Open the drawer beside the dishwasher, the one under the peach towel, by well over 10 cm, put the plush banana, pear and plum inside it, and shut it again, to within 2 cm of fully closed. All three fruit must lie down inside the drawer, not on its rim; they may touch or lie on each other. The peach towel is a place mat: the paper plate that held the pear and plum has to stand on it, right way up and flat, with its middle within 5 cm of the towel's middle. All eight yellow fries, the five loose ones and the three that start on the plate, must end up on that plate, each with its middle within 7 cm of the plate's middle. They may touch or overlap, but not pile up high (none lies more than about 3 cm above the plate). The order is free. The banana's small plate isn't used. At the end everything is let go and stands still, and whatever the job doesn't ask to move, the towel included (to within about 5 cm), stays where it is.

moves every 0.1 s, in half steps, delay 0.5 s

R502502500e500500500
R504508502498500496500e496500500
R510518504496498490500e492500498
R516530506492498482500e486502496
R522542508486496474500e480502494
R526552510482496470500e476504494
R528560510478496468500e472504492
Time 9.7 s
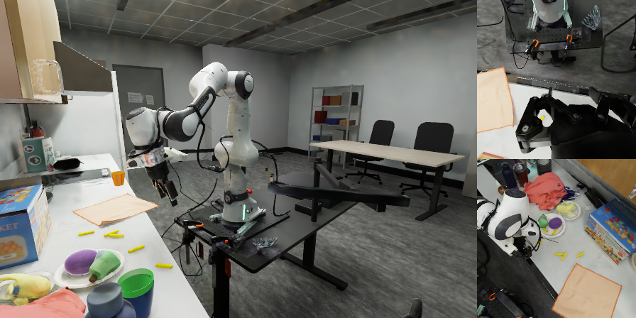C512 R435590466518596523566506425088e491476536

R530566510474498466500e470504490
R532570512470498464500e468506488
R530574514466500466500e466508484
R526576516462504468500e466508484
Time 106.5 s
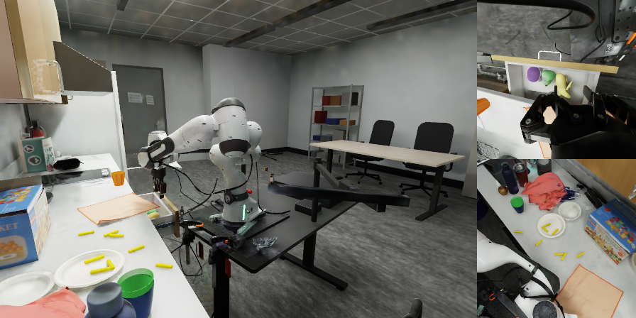C512 R395616556489597523558525423067e494520472

hold
R526510514502504498487
R552518529504508498487
R575524541506510496470
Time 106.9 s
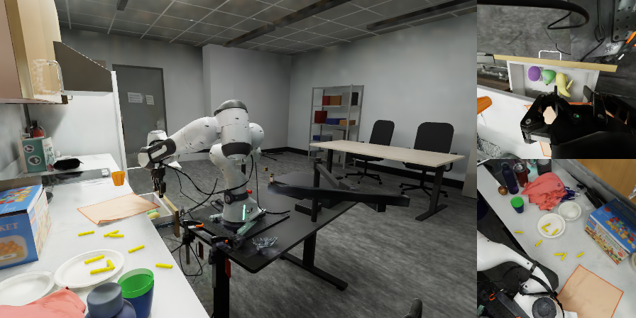C512 R395615555488596524558527423067e496521472

R589528547508512496480
R589528547510510498480
R577546541502508504480
R562562537494504510489
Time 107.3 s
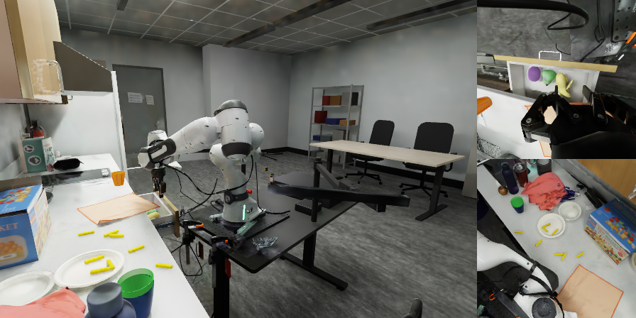C512 R397615556489596525557526422054e497521471

R550568533490500514490
R532576524482496514500e446466517
R516580514476494516500e414456525
R498564506480494514500
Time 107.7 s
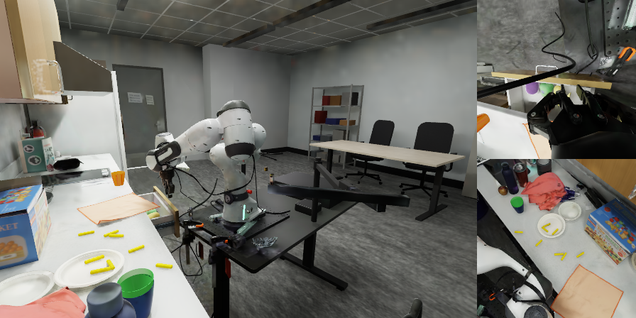C512 R409620562494596526553525419033e499522471

R486546504484494512500
R476528496490496510500
R468516488494496510500
R466512486498496510500
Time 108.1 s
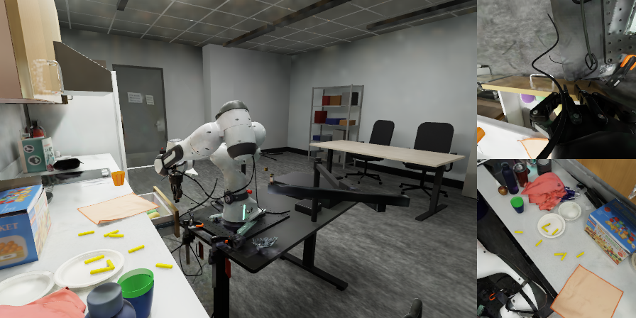C512 R416630565489598519552522417023e497521472

R468510488500496510500
R470510490500496508500
R472510492500496508500
R464510490498496510500
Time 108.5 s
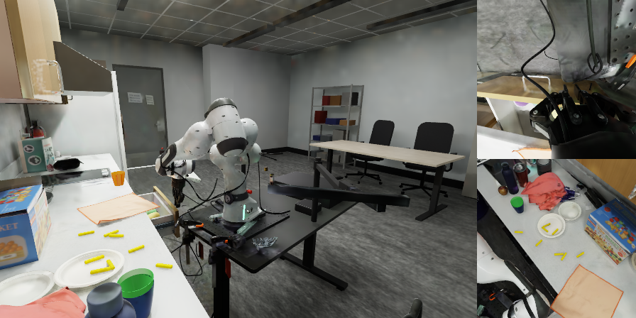C512 R415635565486598511551517416023e489519473

R456510485496496512500
R434520471490494522500
R415530457484492530500
R413532455482492532500e440486519
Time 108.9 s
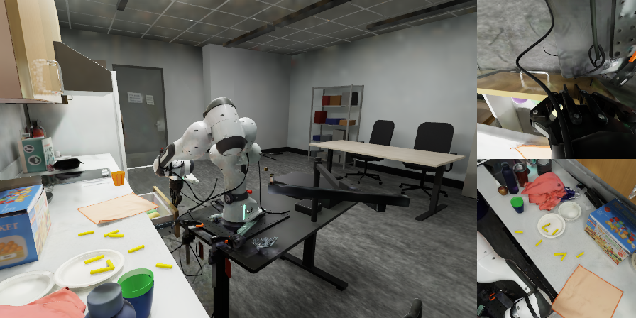C512 R412636563484598510552517416023e488519473

R405534449478492534500e432490521
R401534445476492536500
R399536443474492538500
R397538441472490540500
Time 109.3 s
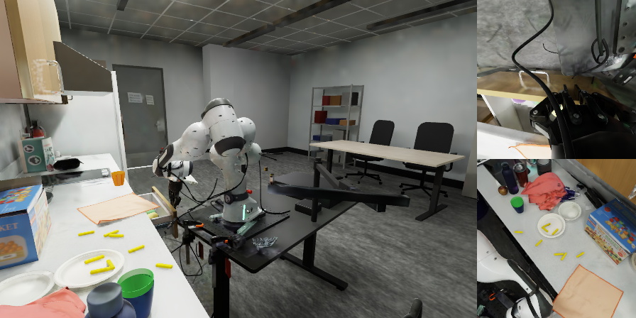C512 R408639561478597507552518416023e485520474

R397538441469490542500
R399538445469490544500
R422528463480492534500
R430526471484492532500
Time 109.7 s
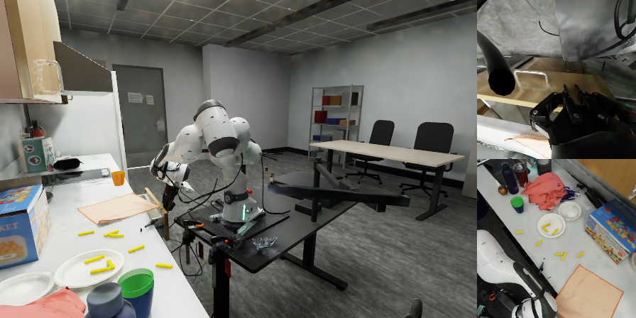C512 R399643555466594498552517416023e479521474

R438524475488494528500
R446522479490494526500
R450520481492496520500
R454518483496496518500e460510517
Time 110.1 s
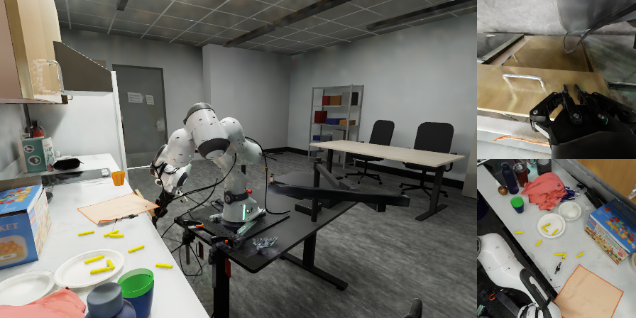C512 R385649545448583480552512415023e469524476

R464514490498496514500e468500518
R466512490500498512500
R470508492500498512500
R470508490500498512500
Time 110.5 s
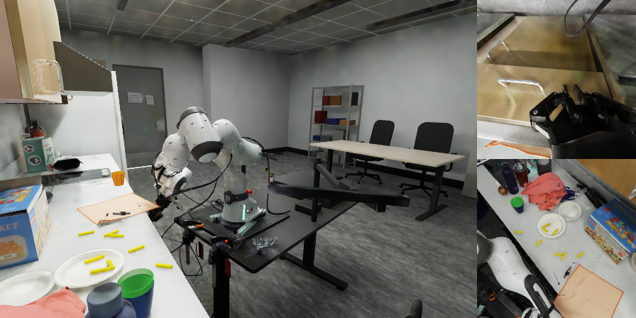C512 R379651542441576473552511415023e463526477

R470508490500498512500e474490522
R470508490500498510500e472488524
R470508490500498510500
R472504490500500510500
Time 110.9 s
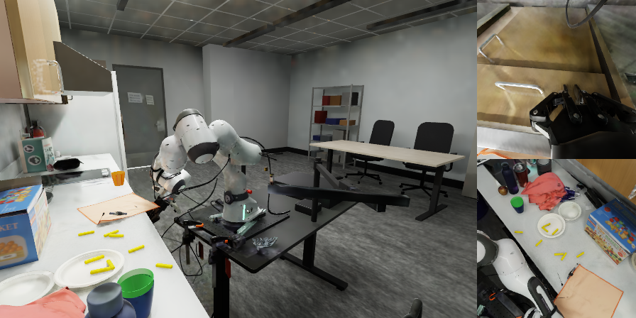C512 R375653540438573470553511416023e459528479

R472500488500500510500
R474498486500498510500e482480522
R474498486500498510500e484480520
R474496486500498510500
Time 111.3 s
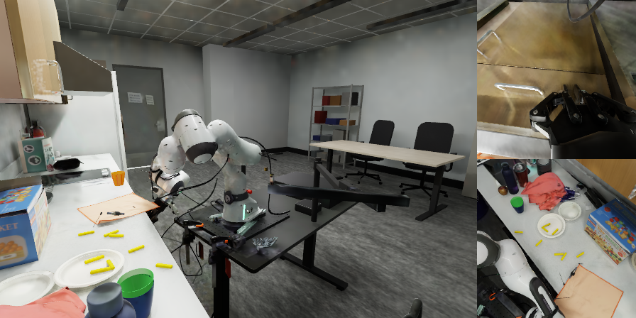C512 R374654539437572470553511416023e458528479

R474496486500500510500
R474494484500500510500
R474494484500500510500
R474494484500500510500
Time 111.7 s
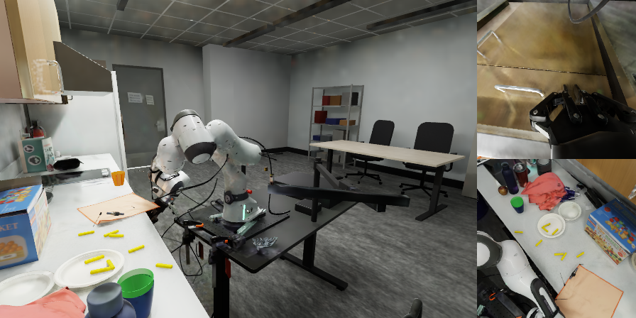C512 R373655540437572470553511416023e457528480

R476494484500498510500e490482516
R482496486502498506500e494484512
R492496488502496500500e500486508
R504498490506494494500e508488500
R520498494508492486500e520490492
R536494502512492478500e532494484
R552492515518494470500e546498475
R566488529524494466500e558504467
R577482543528496464500e568510461
